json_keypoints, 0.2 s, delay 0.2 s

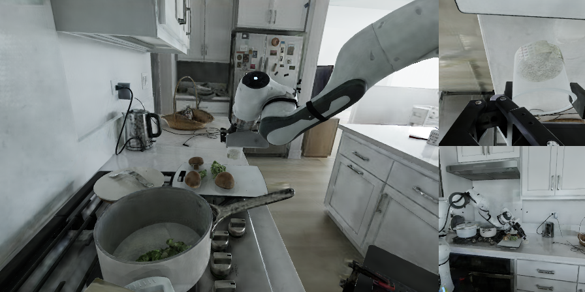R 695 -66 115, 45 -43 -78, 71 70 2, 64. Camera 225 584 408, 61 -71 -35, -75 -66 5
{"arm": {"points": [640.8, -14.3, 208.5, 665.1, -95.6, 113.9, 724.4, -36.9, 115.6]}}

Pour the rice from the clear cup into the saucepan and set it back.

{"arm": {"points": [636.5, -13.1, 216.8, 658.1, -93.5, 121.2, 716.4, -35.9, 121.1]}}
